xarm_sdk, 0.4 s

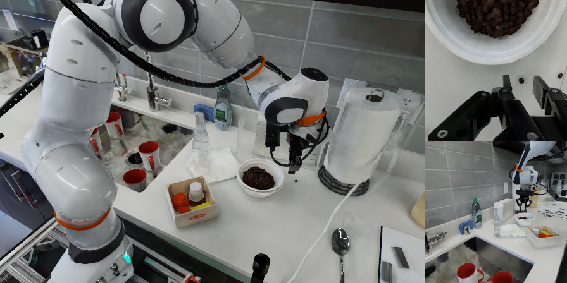R 510 -333 87, 6 1 -100, 94 33 6, 32. Camera -196 -444 733, 67 39 -63, 50 -86 0
arm.set_servo_cartesian([509.8, -333.4, 86.9, 176.4, 0.5, 109.4])
arm.set_gripper_position(307)

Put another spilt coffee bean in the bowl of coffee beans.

arm.set_servo_cartesian([534.8, -348.4, 54.1, 180.1, -0.1, 109.9])
arm.set_gripper_position(309)
